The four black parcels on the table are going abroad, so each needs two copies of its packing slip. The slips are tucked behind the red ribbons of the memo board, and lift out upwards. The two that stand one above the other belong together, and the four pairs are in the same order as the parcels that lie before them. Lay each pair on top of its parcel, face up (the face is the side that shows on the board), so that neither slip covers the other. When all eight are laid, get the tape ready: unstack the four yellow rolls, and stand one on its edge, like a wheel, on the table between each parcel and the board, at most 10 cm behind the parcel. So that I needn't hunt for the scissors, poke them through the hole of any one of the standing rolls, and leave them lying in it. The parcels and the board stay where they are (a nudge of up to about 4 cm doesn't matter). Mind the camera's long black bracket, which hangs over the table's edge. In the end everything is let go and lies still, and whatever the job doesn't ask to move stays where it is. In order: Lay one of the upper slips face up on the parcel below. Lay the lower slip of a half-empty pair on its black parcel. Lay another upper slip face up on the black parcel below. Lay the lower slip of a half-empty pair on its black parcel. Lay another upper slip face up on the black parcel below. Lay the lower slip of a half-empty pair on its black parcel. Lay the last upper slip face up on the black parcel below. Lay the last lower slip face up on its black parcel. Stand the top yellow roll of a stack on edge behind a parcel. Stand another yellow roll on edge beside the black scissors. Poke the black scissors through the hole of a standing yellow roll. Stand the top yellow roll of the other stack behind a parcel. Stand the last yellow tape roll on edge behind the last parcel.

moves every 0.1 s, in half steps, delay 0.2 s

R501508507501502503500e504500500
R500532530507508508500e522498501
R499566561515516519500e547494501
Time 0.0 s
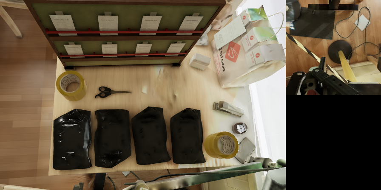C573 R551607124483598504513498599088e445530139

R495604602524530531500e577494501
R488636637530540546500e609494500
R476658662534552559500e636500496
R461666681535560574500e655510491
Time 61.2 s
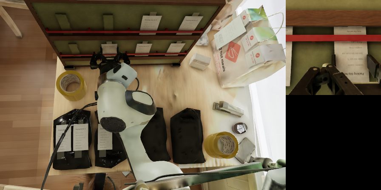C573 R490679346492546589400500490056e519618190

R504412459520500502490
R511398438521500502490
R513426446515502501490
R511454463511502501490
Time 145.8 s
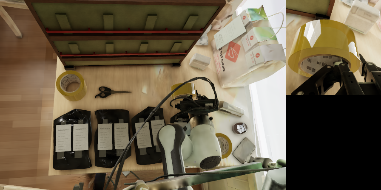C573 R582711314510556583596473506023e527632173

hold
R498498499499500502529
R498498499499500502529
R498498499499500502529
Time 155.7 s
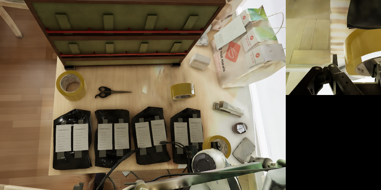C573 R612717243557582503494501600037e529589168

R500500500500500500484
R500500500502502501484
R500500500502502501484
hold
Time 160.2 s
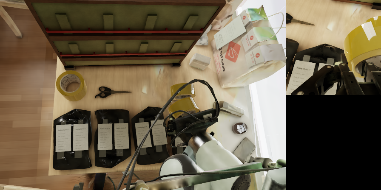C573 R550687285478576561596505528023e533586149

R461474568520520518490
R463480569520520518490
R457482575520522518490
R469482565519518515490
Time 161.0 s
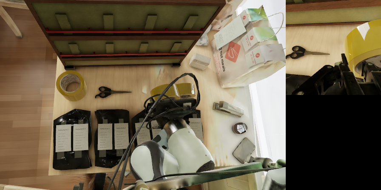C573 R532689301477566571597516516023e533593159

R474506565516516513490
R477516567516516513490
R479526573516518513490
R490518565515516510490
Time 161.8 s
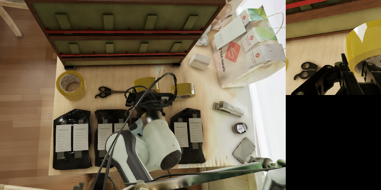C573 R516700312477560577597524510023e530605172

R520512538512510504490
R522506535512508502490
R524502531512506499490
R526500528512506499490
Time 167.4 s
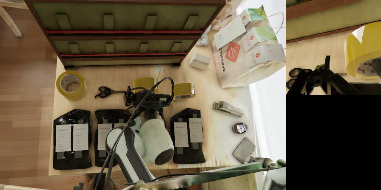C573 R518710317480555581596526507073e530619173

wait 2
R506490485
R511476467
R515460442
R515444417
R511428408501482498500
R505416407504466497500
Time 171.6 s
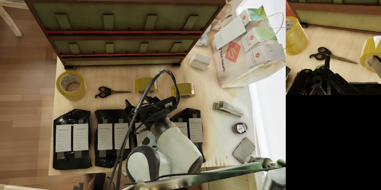C573 R510693303453559566586513550073e536616154

R371560553495418443500e455542621
R387576546492418439500e445548623
R409588537489420437500e435550620
R435594528484426437500e426550615
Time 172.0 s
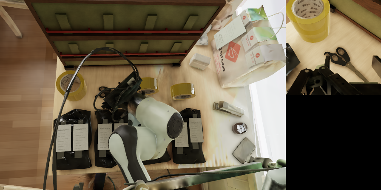C573 R491698309450575544562496578073e531617169

R461594522481432438500e421550608
R482588517480440439500e418546597
R498576512479448443500e420544584
R508564507477458449500e425540571
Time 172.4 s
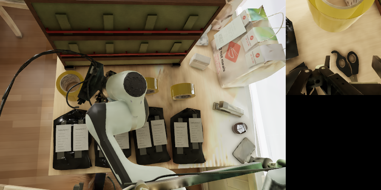C573 R480711313469593519525489596073e521621186

R514550503479466459500e433536557
R513538500482476470500e446530541
R512526499487482482500e463524526
R508516498493488492500e481518510
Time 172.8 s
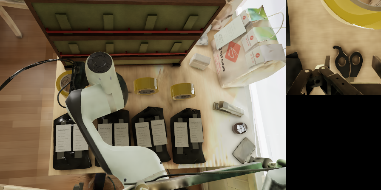C573 R481721314498600503501497600073e510625198

R505510496496492500500
R503506495498494504500
R500504496498494504500
R496504495498494504500
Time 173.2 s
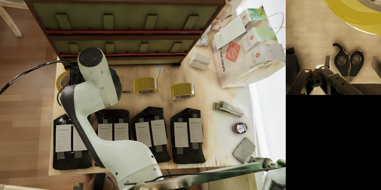C573 R482722314503600500498500600073e506626201

R494504494
R495504497
R497502496
hold
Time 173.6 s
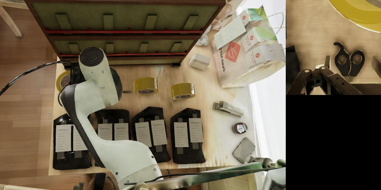C573 R482723314502600499496501600073e506627201

hold
hold
hold
hold
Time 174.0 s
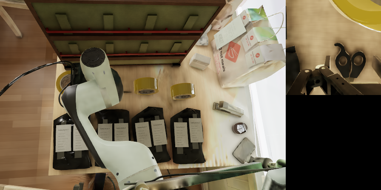C573 R482723314501600499496501600073e506628201

hold
R498504499e500500500
R498516499e496502503
R497522501e494504503
R497520501e494502503
R498516504
R499510506
R500506509
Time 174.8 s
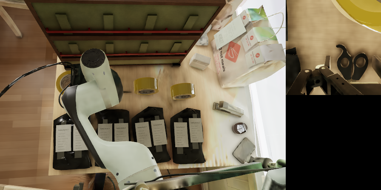C573 R482725313501600498495502600073e506629201

R500506509
R500506509
R502504508
R503500506
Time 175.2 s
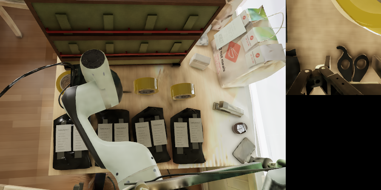C573 R481725313501600499495501600073e506629201

R504498505
R504498502
R503498499
R503498499
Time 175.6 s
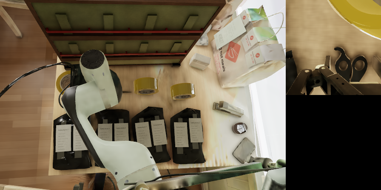C573 R481726314501600500495501600073e505629201

R504498497
R504498497
R504498497
R502498496
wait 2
R496498498
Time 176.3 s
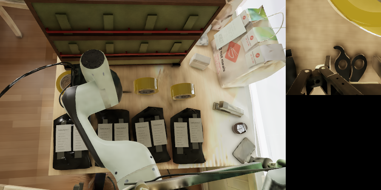C573 R482726314502600500495500600073e505629201

R496498498
R496498498
R496498498
R496498498
hold
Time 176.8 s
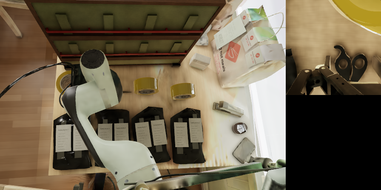C573 R482726314502600499495501600073e505629201

hold
hold
R500498500500498500460
R500498500500498500460
R500498500500498500460
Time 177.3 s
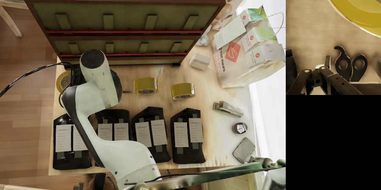C573 R482726314502600499495501600073e505628201

R498506495500500500470
R498508495500500500476
R498506495500500500476
R498506495500500500476
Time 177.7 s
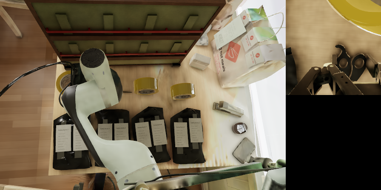C573 R482725314502600500495500600053e506628201

R498506495
R498506495
R498506495
R498506495
R498506495
R498506495
R498506495
R498506495
R498506495
R498506495
R498506495
R498506495
R497498489e512504491
R495476475504500502490e534500471
R493442458507500504490e564496446
R500406445512500502490e588494418
R509380446519504499490e594490406
R512386457519506499490e581492414
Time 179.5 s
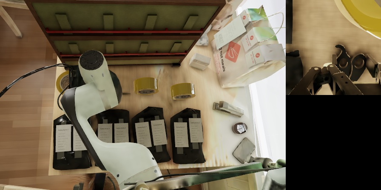C573 R480722310500600500492500600053e510627197

R510418473517506498490e554496438
R508450489512506495490
R507472504508506493490
R507478513507508495490
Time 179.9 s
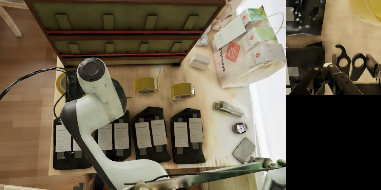C573 R481710303498600505492495600053e519626188

R509480516507508495490
R512480516507508495490
R509482514505506496490
R504486509
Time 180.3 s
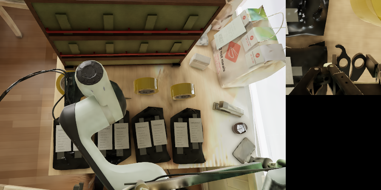C573 R481709303500600506493494600053e520626187

R503492504
hold
hold
hold
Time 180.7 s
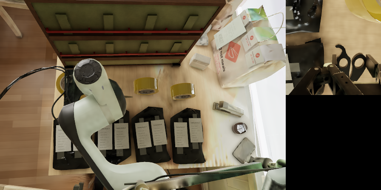C573 R482707305502600508495492600053e520626187

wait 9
R512496474506498501490
R525488450511496501490
R535482430512496502490e563460413
R546480418515488501490e570442397
R559480412514480499490
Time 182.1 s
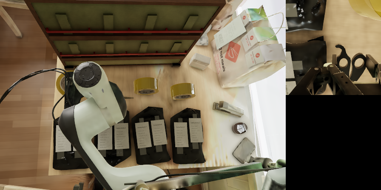C573 R483706301501599510493490599053e523626182

R554482425510480494490
R560482435505468491490e538402439
R563484447502458488490e527392455
R571488449500450484490
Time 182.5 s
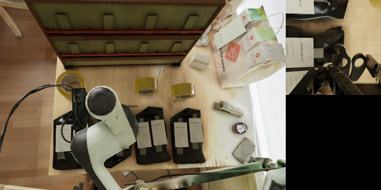C573 R489705291498598518487482597053e531623169

R582486449498448483490
R583482447497446485490e515398460
R581484446498446487490e513404455
R581486446498446487490
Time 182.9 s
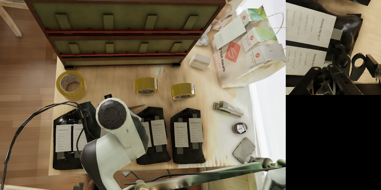C573 R497705287499598519465482592053e534617163

R581486446498446487490
R572486455494446490490
R565486465490446493490
R559488475487448495490
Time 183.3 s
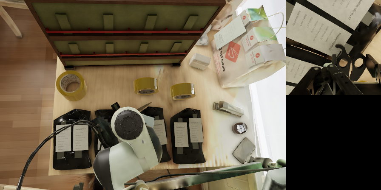C573 R508705280500598518438486577053e536611157

R559490484485448494490e493442517
R563490489483448493490e490444527
R566490492483448493490
R568488496482450490490
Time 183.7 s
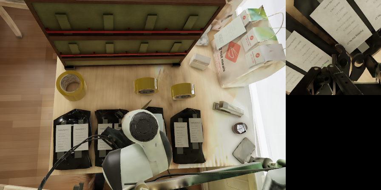C573 R513705277496599513419489558053e536609155

R566486499481450492490
R566486499481450492490
R565486501483448493490
R563484502485452494490
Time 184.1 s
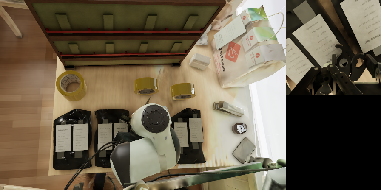C573 R520706275496600505407495536053e536608158

R556482501485458494490
R552482501487464495490
R542480502490476497490
R540480501490478497490
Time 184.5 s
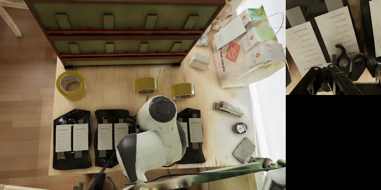C573 R525707275498600498401498514053e535608161

R539480499490478497490
R542480498490476497490
R543480500490474497490
R538480500492480498490e487454527
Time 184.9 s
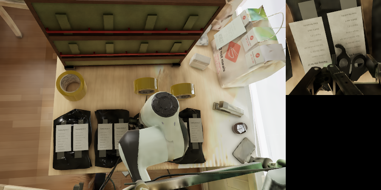C573 R527707275499600495400499503053e534608163

R533478502492488498490e488454526
R529478502495494497490
R528476504497496496490
R526476503
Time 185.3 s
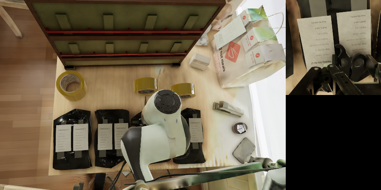C573 R529708274499600492400499496053e534607164

R524476502
R523478503
R517480507
R511486506
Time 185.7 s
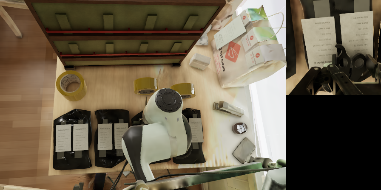C573 R531706274500600491400499495053e533605165

R503496504
R497504501
R496508500
R494508499
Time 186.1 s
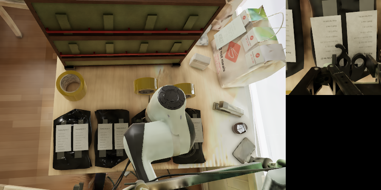C573 R533704275502600491400501495053e532601166

R496504500
R495502502
R495502502
R495502502
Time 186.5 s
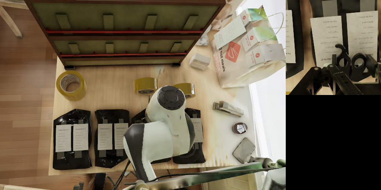C573 R533705275502600491400501495053e532601166

R495502502
R495502502
R495502502
R495502502
R495502502
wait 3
R504498497
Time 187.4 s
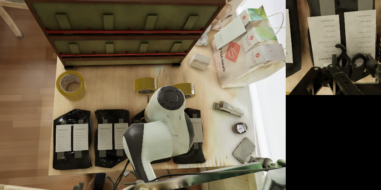C573 R532705275501600491400500495053e532602166

hold
hold
hold
hold
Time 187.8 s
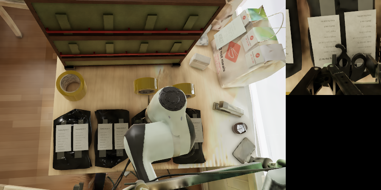C573 R532705275500600492400499495053e532603167

R498506529503498499490
R496512557507498499490
R496516587512498499490
R497522606514498499490
R501526612517500498490
R504530614517500498490
R506532610517500498490e462532575
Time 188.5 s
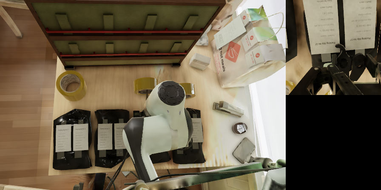C573 R530705285499600498400498494053e531605171

R509530601515500497490e459526571
R511526581512500495490
R510528558515500497490
R509530541520500497490
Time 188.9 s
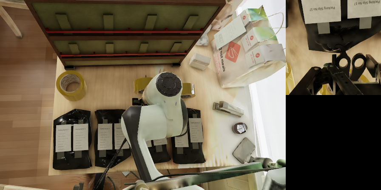C573 R529710300498600507400499494053e527611179

R511526526517500498490e499500502
R512530516518500496490e504498493
R509528509518498496490
R504522505517498498490
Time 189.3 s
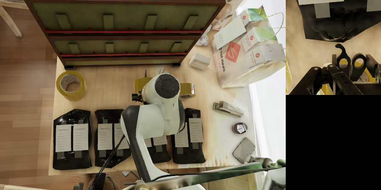C573 R530714305498599516400498495053e526613181

R503512499513498498490
R503510499511500497490e506486489
R503512499514500496490e504484493
R503516499515500494490
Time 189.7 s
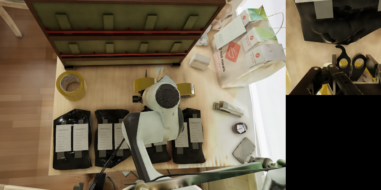C573 R530717306496597523400498494053e527614180

R505516496512500495490
R507508492510500494490
R508498493506502494490
R506494494503502495490e500476500
